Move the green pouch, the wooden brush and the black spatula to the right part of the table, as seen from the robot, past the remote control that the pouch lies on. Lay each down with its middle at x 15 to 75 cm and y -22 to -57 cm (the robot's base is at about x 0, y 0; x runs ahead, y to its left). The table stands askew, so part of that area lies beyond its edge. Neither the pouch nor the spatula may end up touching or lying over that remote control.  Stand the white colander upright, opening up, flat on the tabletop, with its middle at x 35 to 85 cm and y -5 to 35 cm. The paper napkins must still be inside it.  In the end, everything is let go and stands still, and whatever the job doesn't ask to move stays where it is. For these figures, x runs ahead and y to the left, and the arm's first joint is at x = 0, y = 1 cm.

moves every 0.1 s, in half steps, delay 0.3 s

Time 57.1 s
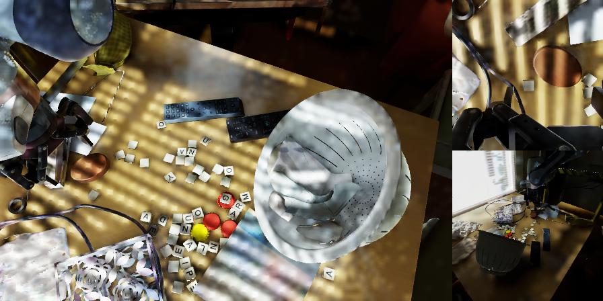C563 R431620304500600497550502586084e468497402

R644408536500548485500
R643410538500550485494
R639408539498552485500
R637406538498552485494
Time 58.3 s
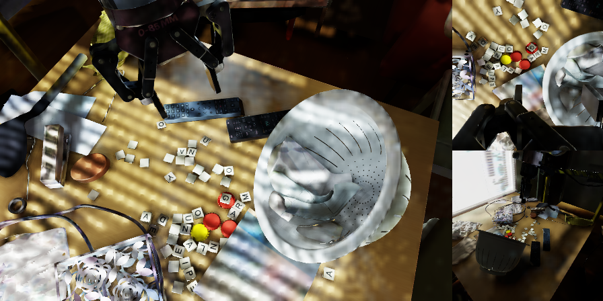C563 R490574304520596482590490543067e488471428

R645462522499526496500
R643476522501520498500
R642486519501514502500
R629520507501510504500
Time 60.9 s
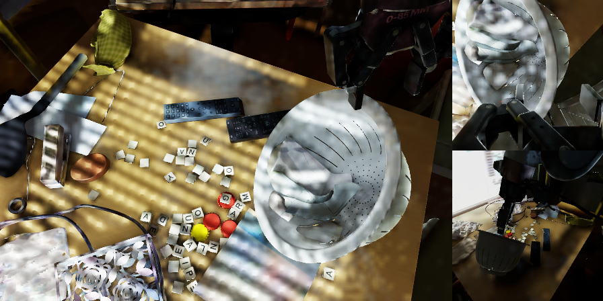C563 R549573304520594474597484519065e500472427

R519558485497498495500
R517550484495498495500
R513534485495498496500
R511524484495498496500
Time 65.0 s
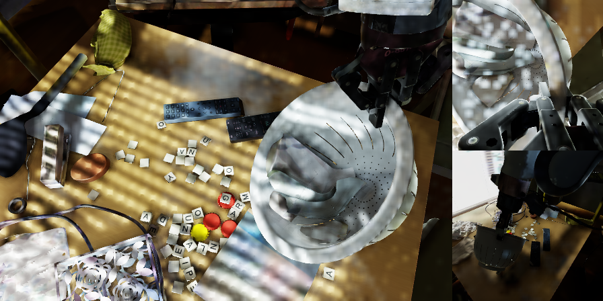C563 R552581302523594474596482520017e501475421

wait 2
R498498508493490509490
R495498517491480516490
R489500530486468527490
R486502544481462536490
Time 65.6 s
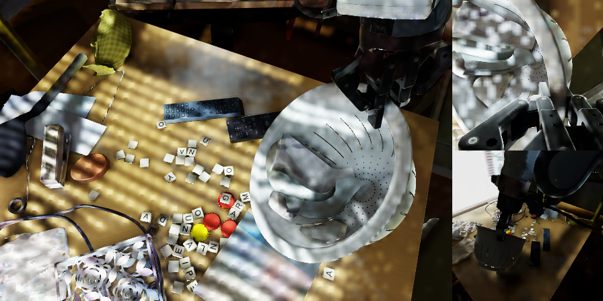C563 R552581302523594475596482521017e501475421

R483504553478456540490
R479506559478454542490
R477510560478454542490
R473512559478454542490
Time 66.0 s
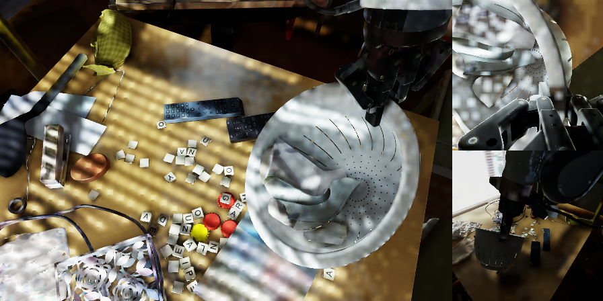C563 R552583304518595473594492532017e502474422

R473514559478454542490
R476516558478454540490
R477518558477456537490
R481520559477458537490
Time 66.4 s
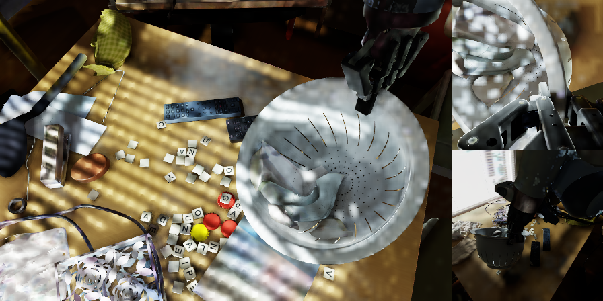C563 R551586311506594467583514553017e503472426

R481522559478458535490
R485524560478458535490
R486524558480458536490
R486526558480458534490
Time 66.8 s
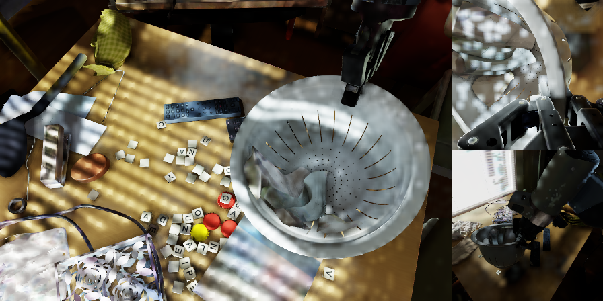C563 R548592318494590457560538571017e503471429

R490532551481462530490
R489536547482466526490
R493534533487478517490
R495532519491488510490
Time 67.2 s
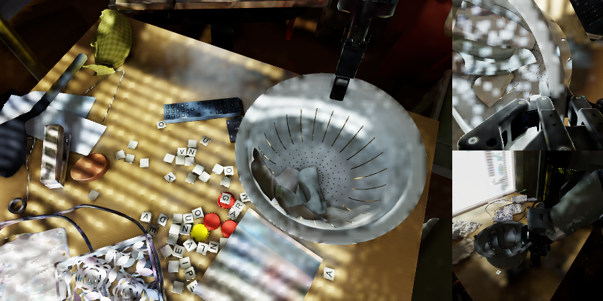C563 R546597324489585448536552577017e504470431

R498524508495496505490
R499518504
R500510500
R500510500
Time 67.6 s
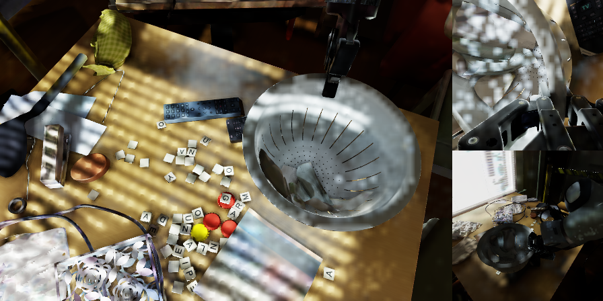C563 R544604330489580441518560578017e505471430

R500510500496502501539
R500510500496502501539
R500510500498502501538
R500508500498502501529
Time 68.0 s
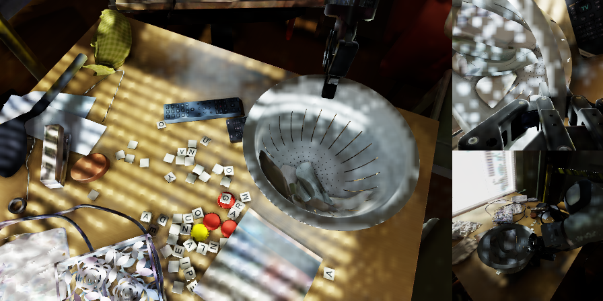C563 R544604330489580441518560578017e505471429

R500506500498500499520
R499504502498500499510
hold
hold
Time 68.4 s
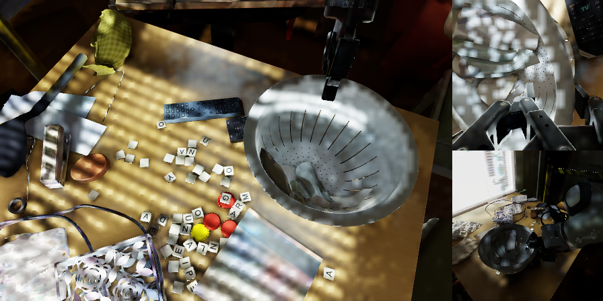C563 R544605330488579440518561577050e506471429

hold
hold
hold
hold
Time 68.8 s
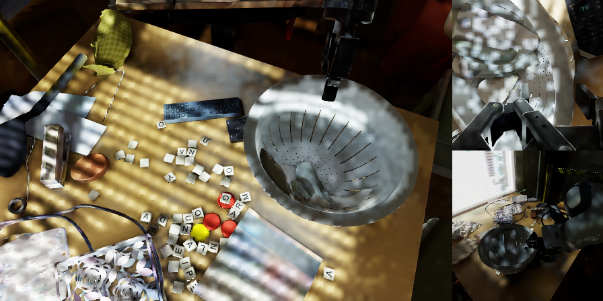C563 R544606330488579440518562577055e506471429

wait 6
R504480516
R506462531
R505440547
R501422563
R479410573
R456404581
R445414576
R441426569
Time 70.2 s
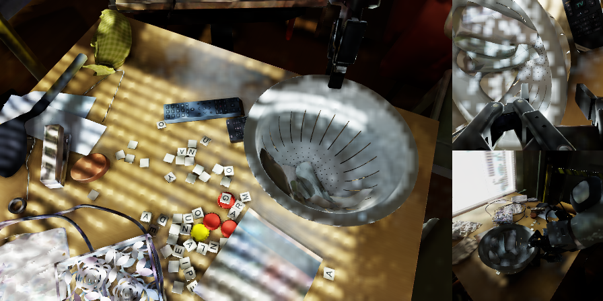C563 R546600334489579439519561577055e504468435

R450452550
R464472533
R476488520
R485494510
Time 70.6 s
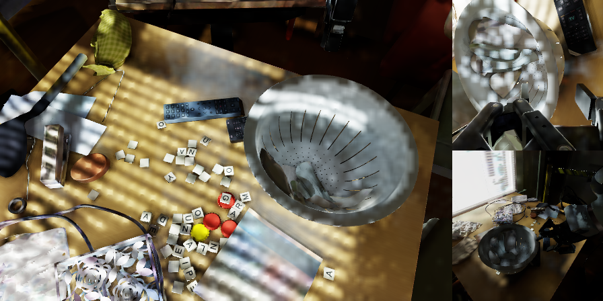C563 R542589343489578439519562576055e499464450

R486496506
R489496503
R489496503
R493496502
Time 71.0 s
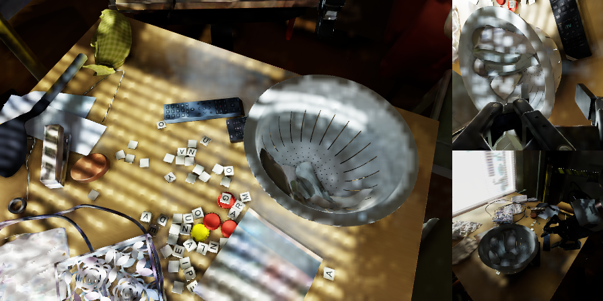C563 R539586345489578439519562576055e496463455

R497496503
hold
hold
hold
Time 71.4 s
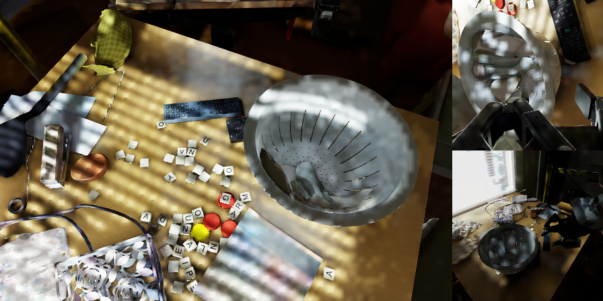C563 R537586346488579440519561577055e496463456

hold
hold
hold
hold
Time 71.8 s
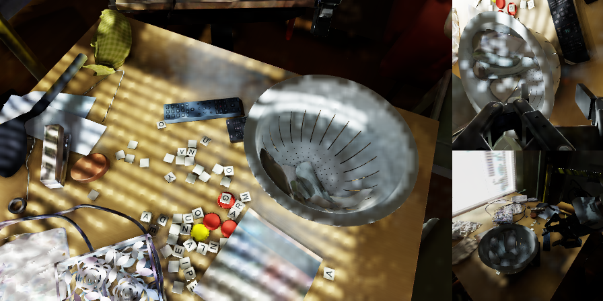C563 R538586346488579440518562577055e496463457

hold
hold
hold
hold
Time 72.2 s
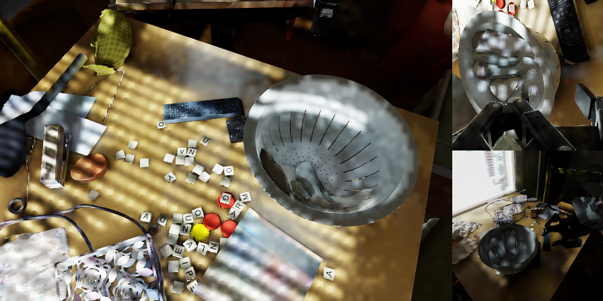C563 R538586346488579440518562577055e496463457

hold
hold
hold
hold
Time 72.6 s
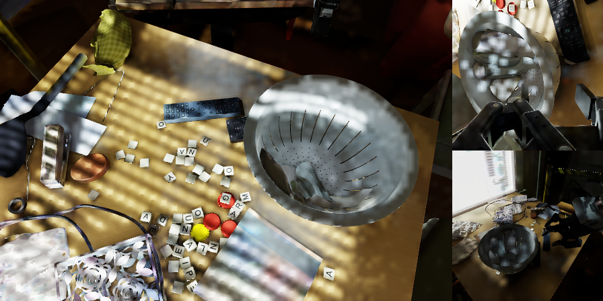C563 R538586346488579440518562577055e496463457

hold
hold
hold
hold
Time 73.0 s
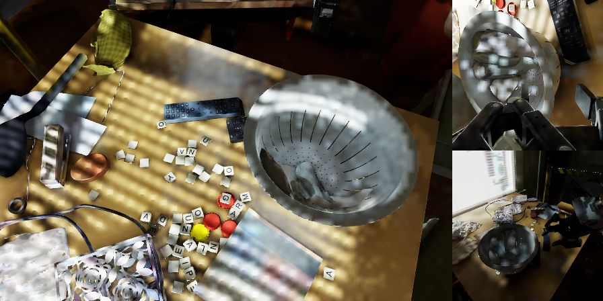C563 R538586346488579440518562577055e496463457

done
